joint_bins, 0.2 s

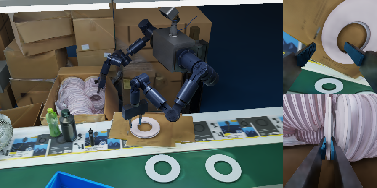R joints 145 -85 26 82 31 -100 -102, 569 -269 11, 32 -11 -94, -32 -95 0, 8. L joints -134 -78 144 -103 -46 116 18, 490 294 75, 0 0 -100, -99 -11 0, 64. Torso joints 529. Base. Camera 997 1493 1201, -34 -75 -56, -91 42 0

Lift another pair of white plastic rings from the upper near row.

127 127 129 128 126 127 127 0 128 128 128 128 128 128 128 178 128 128 128 128
